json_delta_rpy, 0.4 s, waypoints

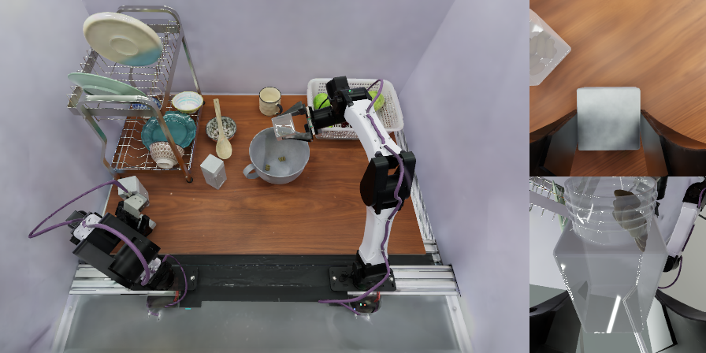R 368 -54 302, -12 95 -29, -84 -25 -47, 57. L 169 406 27, 62 -32 -71, -50 -87 -4, 57. Camera -160 5 965, 48 -1 -88, 0 -100 1

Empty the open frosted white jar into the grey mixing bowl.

{"right": {"position": {"x": 23.1, "y": 4.2, "z": 34.6}, "rotation": {"roll": 4.6, "pitch": 25.6, "yaw": -1.2}, "grip": 0.18}, "left": {"position": {"x": -1.3, "y": -9.5, "z": -0.9}, "rotation": {"roll": -2.6, "pitch": -0.6, "yaw": 0.1}, "grip": 0.94}}
